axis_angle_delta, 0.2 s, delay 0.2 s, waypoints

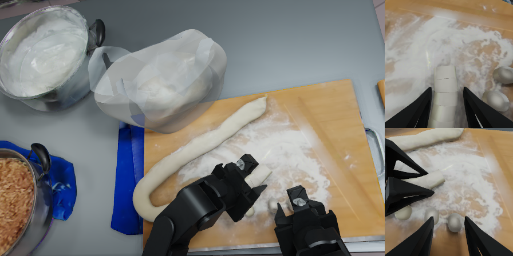R 470 36 58, 64 41 -65, 50 -87 -6, 41. L 512 116 31, 54 -46 -70, -65 -76 1, 42. Camera 358 17 747, 31 33 -89, 23 -94 -27

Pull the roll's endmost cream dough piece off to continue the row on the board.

right position: 1.3 0.9 3.2; rotation: 0.77 0.57 -0.29 19.7; gripper: 5.0
left position: 0.6 -0.1 -0.1; rotation: 0.82 0.57 0.07 0.3; gripper: 2.0
